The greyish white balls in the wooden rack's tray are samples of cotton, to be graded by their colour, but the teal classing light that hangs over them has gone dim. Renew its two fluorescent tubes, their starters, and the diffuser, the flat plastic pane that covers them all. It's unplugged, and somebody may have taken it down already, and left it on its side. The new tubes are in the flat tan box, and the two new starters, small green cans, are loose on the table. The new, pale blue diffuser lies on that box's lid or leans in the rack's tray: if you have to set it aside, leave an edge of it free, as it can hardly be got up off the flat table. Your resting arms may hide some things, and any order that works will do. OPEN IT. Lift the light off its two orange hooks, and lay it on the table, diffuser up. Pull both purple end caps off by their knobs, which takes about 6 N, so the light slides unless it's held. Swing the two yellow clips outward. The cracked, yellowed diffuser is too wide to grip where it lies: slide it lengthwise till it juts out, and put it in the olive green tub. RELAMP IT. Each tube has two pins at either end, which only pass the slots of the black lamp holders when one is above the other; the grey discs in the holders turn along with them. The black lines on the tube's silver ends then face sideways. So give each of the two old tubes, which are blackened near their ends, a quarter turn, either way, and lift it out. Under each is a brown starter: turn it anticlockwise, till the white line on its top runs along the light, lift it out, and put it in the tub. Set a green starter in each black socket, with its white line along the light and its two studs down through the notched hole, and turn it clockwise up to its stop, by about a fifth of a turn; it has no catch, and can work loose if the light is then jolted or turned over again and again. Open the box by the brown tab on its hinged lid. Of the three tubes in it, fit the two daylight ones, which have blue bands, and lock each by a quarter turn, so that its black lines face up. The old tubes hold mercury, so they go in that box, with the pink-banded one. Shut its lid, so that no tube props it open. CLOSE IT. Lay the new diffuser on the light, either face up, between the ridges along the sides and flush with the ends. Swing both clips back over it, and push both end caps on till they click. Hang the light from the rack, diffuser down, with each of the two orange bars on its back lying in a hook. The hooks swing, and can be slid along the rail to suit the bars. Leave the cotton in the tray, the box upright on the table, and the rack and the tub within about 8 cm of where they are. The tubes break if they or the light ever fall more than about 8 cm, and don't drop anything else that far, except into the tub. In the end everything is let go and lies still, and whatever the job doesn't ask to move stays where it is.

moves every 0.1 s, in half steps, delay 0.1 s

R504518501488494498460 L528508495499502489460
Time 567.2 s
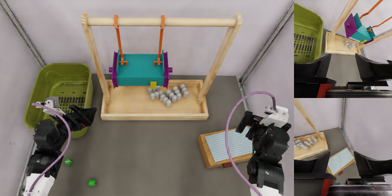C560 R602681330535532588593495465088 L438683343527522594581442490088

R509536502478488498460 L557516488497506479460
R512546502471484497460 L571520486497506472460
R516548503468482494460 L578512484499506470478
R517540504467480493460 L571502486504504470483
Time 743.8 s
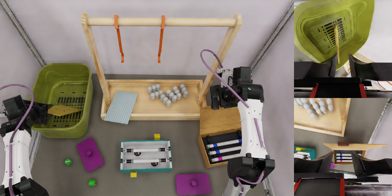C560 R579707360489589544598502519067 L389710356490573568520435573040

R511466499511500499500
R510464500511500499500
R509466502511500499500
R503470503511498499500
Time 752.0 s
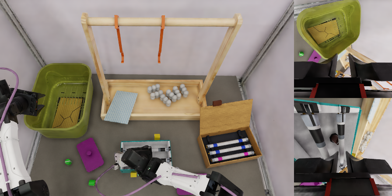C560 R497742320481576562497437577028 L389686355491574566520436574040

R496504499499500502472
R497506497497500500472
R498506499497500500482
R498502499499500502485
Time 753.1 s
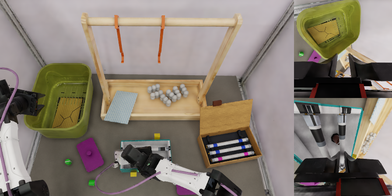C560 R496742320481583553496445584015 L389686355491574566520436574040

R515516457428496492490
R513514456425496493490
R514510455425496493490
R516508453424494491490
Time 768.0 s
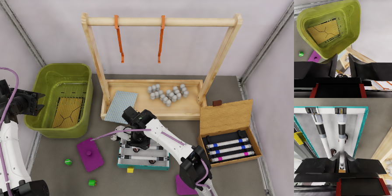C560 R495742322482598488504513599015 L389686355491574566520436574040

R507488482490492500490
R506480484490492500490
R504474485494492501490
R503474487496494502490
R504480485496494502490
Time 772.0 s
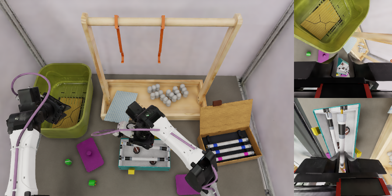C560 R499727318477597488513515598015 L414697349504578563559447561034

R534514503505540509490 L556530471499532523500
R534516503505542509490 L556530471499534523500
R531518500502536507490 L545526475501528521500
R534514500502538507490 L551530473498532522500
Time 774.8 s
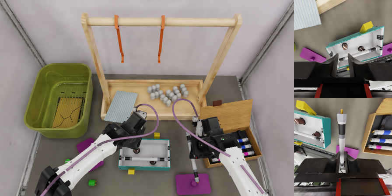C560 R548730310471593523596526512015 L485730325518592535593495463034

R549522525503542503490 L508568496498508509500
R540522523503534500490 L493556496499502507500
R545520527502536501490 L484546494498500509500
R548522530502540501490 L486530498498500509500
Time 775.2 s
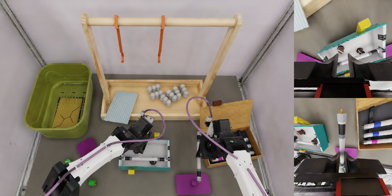C560 R555730311475593528596528492015 L489737323518593533591497458034

R560524531502548501490 L487518500499500507500
R567524532503554503490 L486518498499500507500
R564522535503554503490 L484518497499500507500
R565522538503554503490 L484518497499500507500
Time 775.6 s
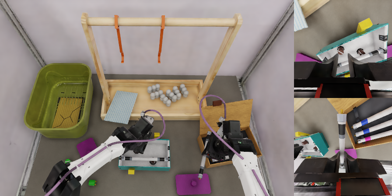C560 R564731313480592533589531467015 L490738324519592534591497458034

R566522539502556501490 L484516494498500509500
R566524539502556501490 L488512495498502506500
R566528542499558502490 L491508498
R568530543499558502490 L494504498
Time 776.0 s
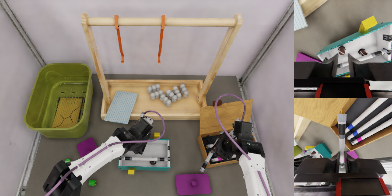C560 R572731316487591538577534446015 L488740324517593534591499458034

R568532546497558503490 L496502499
R570530550499558502490
R572526557499558502490
R571522564500560500490
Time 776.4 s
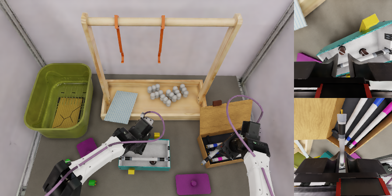C560 R580733319495592538558534426015 L488740323516593533590499457034

R572514573503560500490
R575510578505560497490
R573512579507552495490
R570516576507546495490
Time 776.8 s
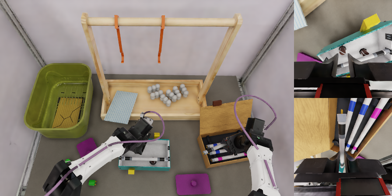C560 R588735326502593536534533412015 L488740323516593533591500458034

R559518567505536494490
R548526555505524494490
R537530546504514493490
R531534538504508493490
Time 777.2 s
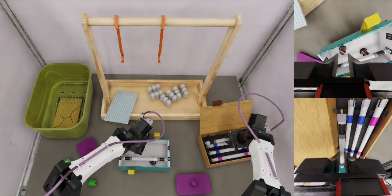C560 R593737332507593536519534408015 L487741323515593533591500458034

R529534534502504491490
R526534532502502491490
R525536529502502491490
R524538528501502493490
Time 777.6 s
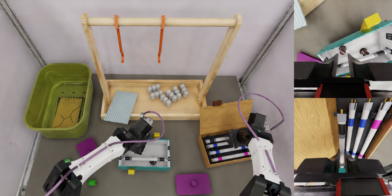C560 R594739334507593536517534408015 L487741323515593533591500458034

R524538525501502493490
R520536519499502494490
R520532517498502493490
R517528514498502493490
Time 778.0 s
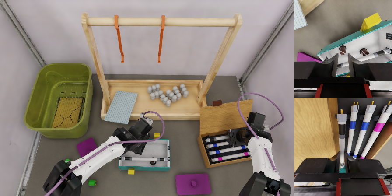C560 R595741336508593537517535408015 L487741323515593533591500458034

R517528514498500493490
R518528513498500493490
R517528514498500493490
R515524510499500494490
R512514507
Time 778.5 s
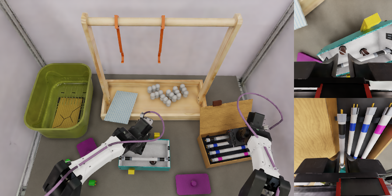C560 R596743337509593536517534407015 L487740323516593533591500458034

R507502504
hold
R499504494
R498504493
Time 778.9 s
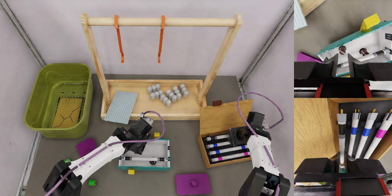C560 R597744338511592537517535408015 L488740323516593533591499458034

R497504495
R498502496
R497500497
R497500497
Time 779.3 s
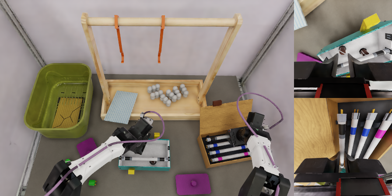C560 R597744338511592537517535408015 L488740323516593533591499458034

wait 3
R495512509501500498490 L499504504501482498500
R495524519504498498490 L498510509503464497500
R496532523 L500518510504464498500
R500538526 L500526513506470499500
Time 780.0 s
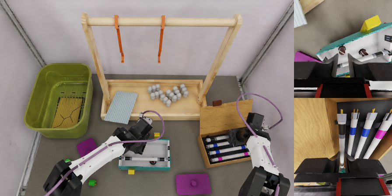C560 R597746338511592537517534408015 L488741323515593533593498463034

R499538523500500500490 L498532506504482501500
R497538519 L494540501502490504500
R497526516 L491536495501494506500
R497514513 L489530494501496506500
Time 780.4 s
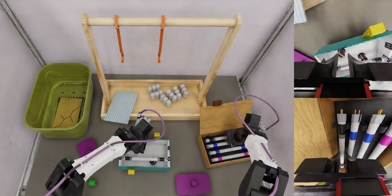C560 R598752339510593536517534407016 L488744325513593534596497471034

R496508507 L491520495502496504500
R495506506 L490514497503496505500
R495506506 L491512498503496505500
R497504503 L490512497503496505500
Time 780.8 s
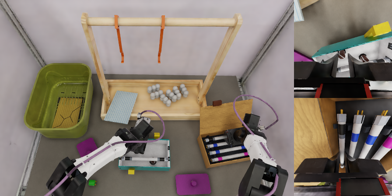C560 R597753340511592537518535408016 L488745324512593534596498471034

R499502502497500500514 L493512496502496504466
R499502502497500500510 L494508498500498503466
R499502502497500500509 L499500502502498501478
R500496503 L499500502502500501478
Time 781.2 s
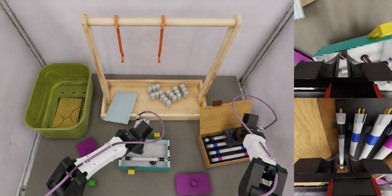C560 R597754340510593536518533408025 L487747324510593535596499473023

R503490503 L500500500502500501478
R505488504
R500476490499502502500 L496500499500484500490
R497464479496502502500 L491500498500470500490
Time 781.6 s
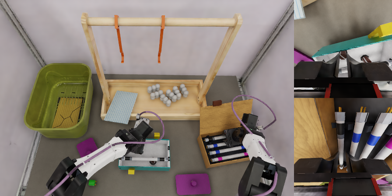C560 R596754340510593535518532407025 L487747324509593535597500474023

R495462478 L491500498498468499490
R497454482500500500500 L491500498499466502490
R500452487503500500500 L490500497499466502490
R504456493504500498500 L490500497497468503490
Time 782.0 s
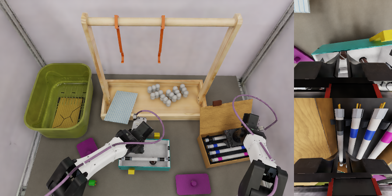C560 R596751338510594533518531407025 L486747324506593537599499487023

R503456497507500498500 L490500497495470503490
R503460503507500498500 L491500495495478503490
R505466504507500498500 L489500494493468505490
R505472504507500498500 L488500493495458503490
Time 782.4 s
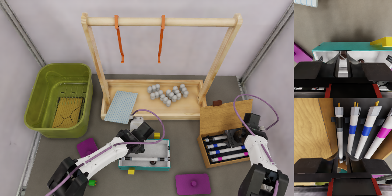C560 R595748337510594533518531407025 L486747325502592538600498500023

R505476504506500499500 L488500493493448505490
R503476503 L486502491493444505490
R503478503 L488502490493442505490
R503478505507500498500 L486502488493442505490
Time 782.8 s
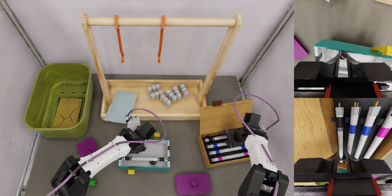C560 R595747337510594534518532407025 L486747325493593537597497526023

R503484505 L486500488493442505490
R502492504 L486500486493444505490
L486500486493444505490
L486500483493444505490
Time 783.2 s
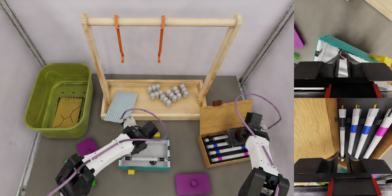C560 R596745337511593536518534408025 L485747325485593534588497547023

L491500490495452503490
L495500493495458503490
L497500495495472503490
L497500495496482505490
